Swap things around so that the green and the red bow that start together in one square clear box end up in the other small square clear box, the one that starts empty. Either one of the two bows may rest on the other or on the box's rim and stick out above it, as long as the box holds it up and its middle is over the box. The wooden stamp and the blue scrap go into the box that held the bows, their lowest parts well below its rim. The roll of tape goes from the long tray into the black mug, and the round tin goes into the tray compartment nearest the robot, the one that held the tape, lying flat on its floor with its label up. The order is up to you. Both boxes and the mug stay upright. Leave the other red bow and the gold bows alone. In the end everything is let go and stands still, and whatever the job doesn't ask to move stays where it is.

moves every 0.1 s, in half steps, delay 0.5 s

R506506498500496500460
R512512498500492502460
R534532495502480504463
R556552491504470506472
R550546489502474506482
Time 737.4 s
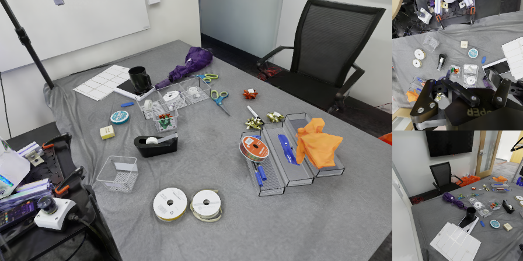C543 R399545440510598483456520588088e320482356

R554552487502470506491
R558554489502464504500
R560554489504462504500
R564560487504460506500
R568564486504458506500
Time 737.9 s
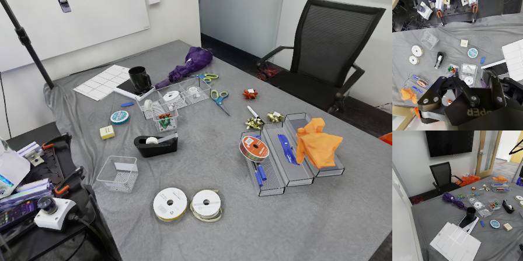C543 R403549439509598485449518584052e321481357

R564560487502460506500
R564562489502460506500
R566562490502458506500
R562558491502460504500
R564560491502460504500
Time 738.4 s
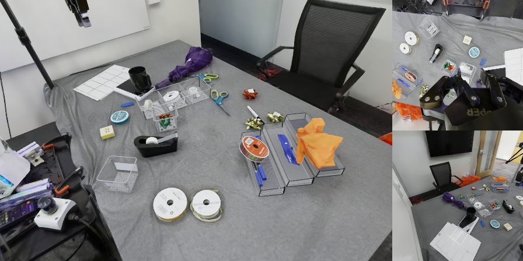C543 R413559437507599489433513573047e327480358

R566562492504458506500
R564558491504460506500
R566562492504460506500
R568562494504458506500
R564556497504460506500
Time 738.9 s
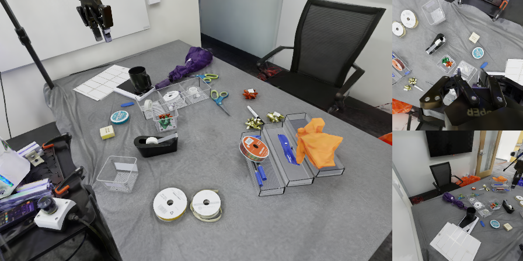C543 R425570435504600492417508556047e335479362

R570556498504460508500
R574556500506460508500
R572552504506462508500
R574556504508462510500
R576560504508460510500
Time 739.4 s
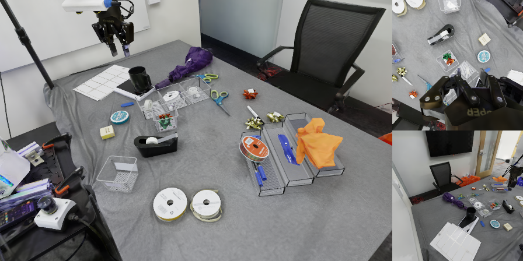C543 R437584432501600494405503532047e345480367

R570556504508464510500
R570562502508462510500
R568568504508458510500
R558556505508464508500
R554564505508470506500
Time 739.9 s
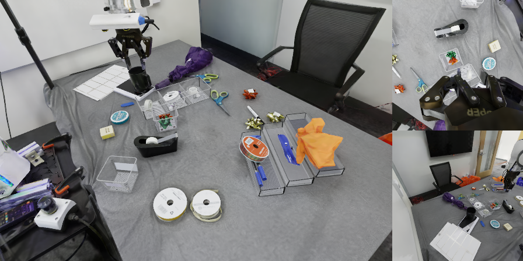C543 R447594430498600495401499510047e355481373

R550568507508476506500
R544564507508480504500
R536562507506486504500
R528556509506492502500
R522548511506496500500
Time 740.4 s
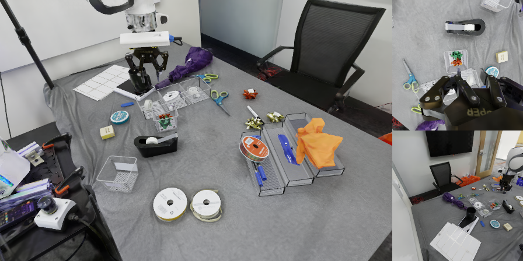C543 R457607428493600496401492485047e368486380

R518540510506498500500
R516532510
R516526510506498500500
R516520510506498500500
R514518510506498500500
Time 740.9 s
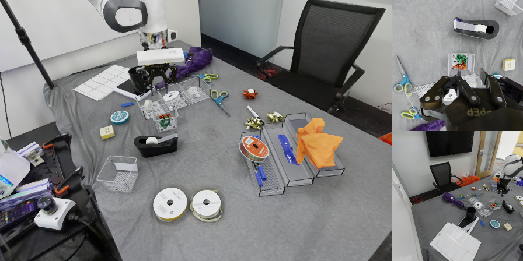C543 R461618427491599495403490478047e375491384

R514518510506498500500
R512520510506498500500
R512516510506500500500
R512510510506500500500
R512504510506500500500
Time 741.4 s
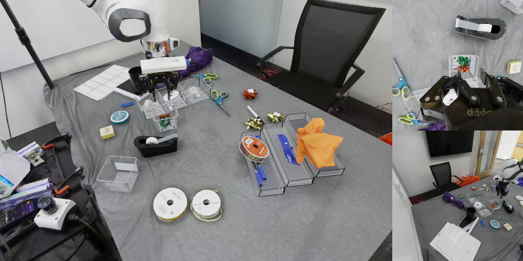C543 R462624426491599495403490477047e378493386

R512500510506500500500
R510498510506500500500
R508500508
R506502506
R504502504
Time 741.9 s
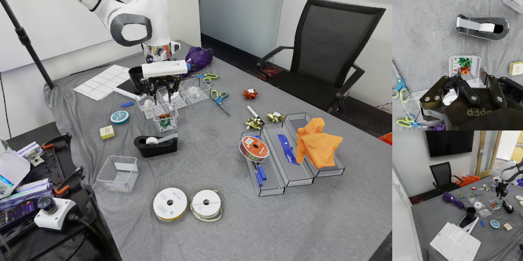C543 R463627426491599495403490477047e380494386

hold
hold
hold
hold
hold
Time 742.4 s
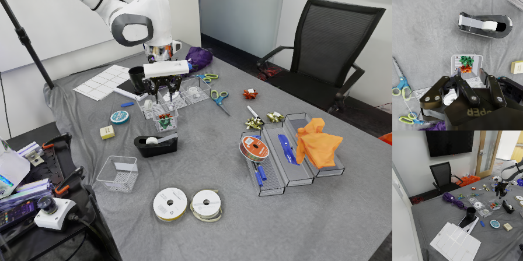C543 R464627428491600498403491477047e380494386

R498506498
R496514498
R492540498502500496500
R488562498504500494500
R482584496
R480596494
R482570494
R488556494
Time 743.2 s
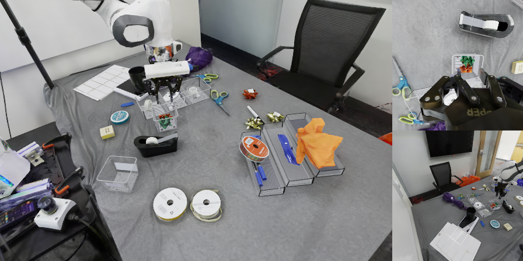C543 R465628428492600498403492477047e382496387

R490542496
R492534498
R490532498
R490532498
R492530498
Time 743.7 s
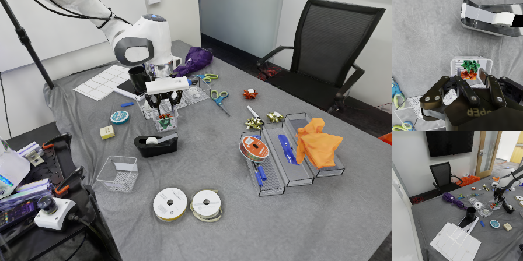C543 R463642428494600499403494477047e386500389

R492526498
R492520496
R492516496
R492512498
R492508498
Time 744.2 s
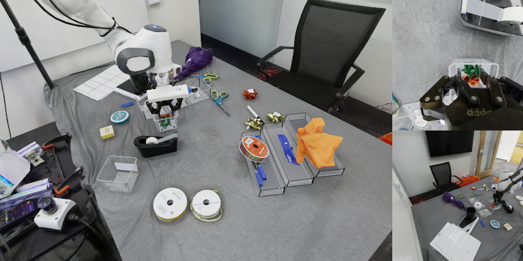C543 R462649428494600499403494477047e389503391

R492504498
R492504498
R492504498
R492506498500500500480
R492506498500500500480
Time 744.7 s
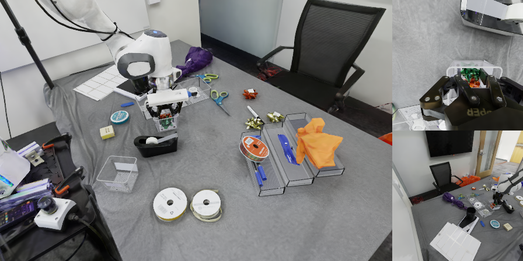C543 R462652428494600499403494477047e391505392

R492508496500500500483
R488510494498500502492
R488508494
R494502498
R494502498
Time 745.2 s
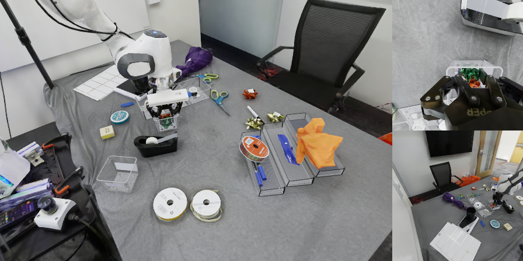C543 R462652428494600500403494477040e391505392

R494502498
R494494498
R496488498
R496464498
R498440498
R498400498
R500366496
R500340494
R498330490
R496370486
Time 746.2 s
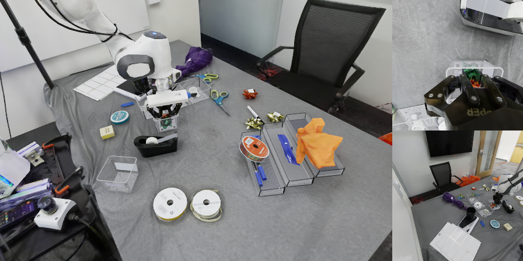C543 R462652428494600500403495477028e389503391

R496418482
R494460480
R494484480494500500500
R496488480494500500500
R498486482494500500500
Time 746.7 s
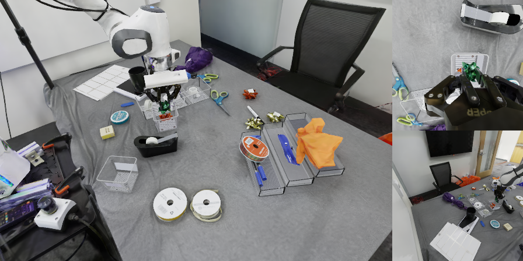C543 R463632430494600501403494476028e383496387

R500484486
R500484490
R500486496
R500492500
hold
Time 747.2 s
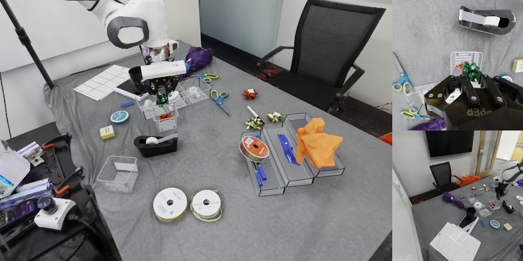C543 R463627429494600501403494476028e379493385

hold
R498504502
R500504502
hold
hold
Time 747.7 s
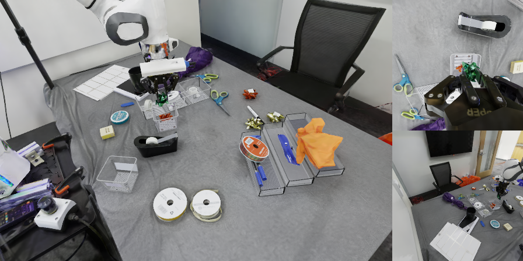C543 R463624427494600499403494476028e378492384

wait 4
R496502494500504498500
R492502486500508498500
R481502462500520498500
R473498437500532496500
R466494419500540494500
R460488411502544494500
R464486427502536494500
R462486427502538492500
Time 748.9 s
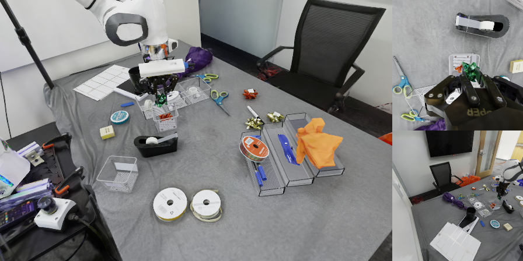C543 R462625426493600499402493479028e378492384

R460486425502540492500
R465488435504536492500
R464488429502536492500
R462486423502540492500
R468486433502536492500
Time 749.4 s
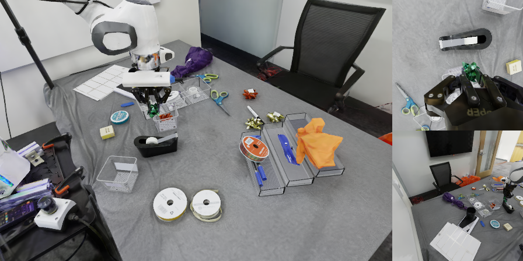C543 R456626412493600498400493502028e373489379

R466486427502536492500
R466486423502540490500
R470486433502534492500
R468486427502536492500
R466486423500540490500
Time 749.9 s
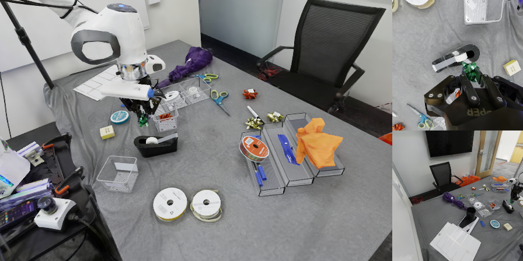C543 R449626400494600499404494526028e367485374

R472486433500534490500
R470488431500540490500
R470488431502542490500
R477488445502534492500
R479488448502536492500
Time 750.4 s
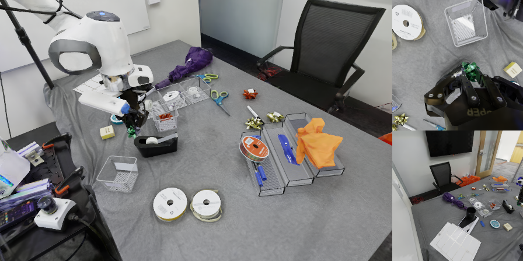C543 R443626386495600500412495548028e361482368

R483490454500536492500
R485490458500534490500
R489494462500524492500
R491496468502514492500
R495498472502508492500
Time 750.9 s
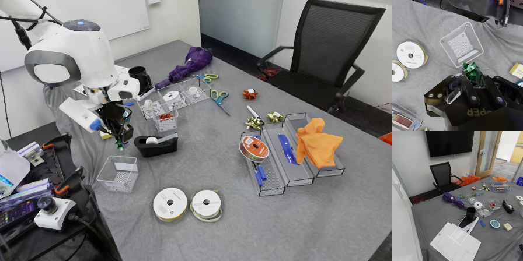C543 R436627373496600500428497569028e354481363

R497498474500506492500
R499498476500504492500
R499498478500502492500
R501498478502502494500
R501496478502502494500
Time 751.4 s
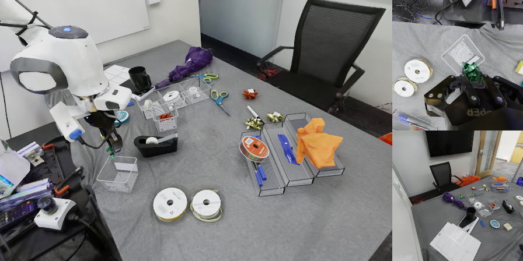C543 R433627367497600500438498579028e352480361

R504494482502502494500
R506492486502500494500
R508492490502498492500
R508490492502498492500
R508490492502498494500
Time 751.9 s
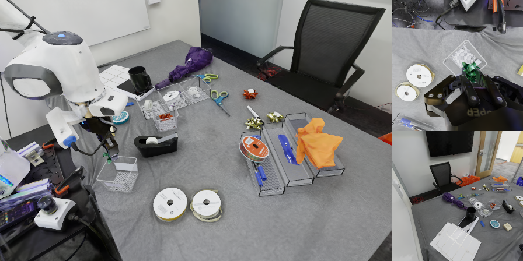C543 R431629364497600499440499580028e352480361

R508490492502498494500
R506490492500498494500
R502494494
R500496498
hold
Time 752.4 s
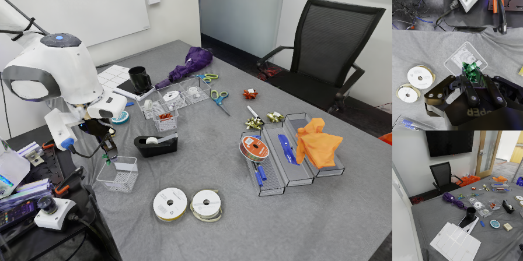C543 R431629363497600500441499581028e351480360

hold
hold
hold
hold
R502508500
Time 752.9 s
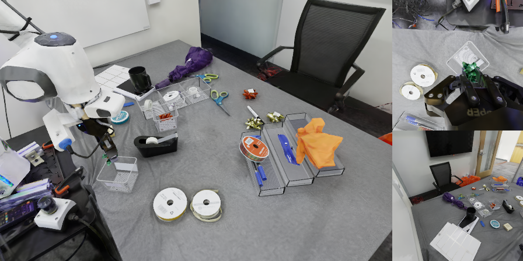C543 R432628362500600500441500581028e350480360

R502516502
R502540504
R504562504
R506584504
R506598506
R508594508
R510584508
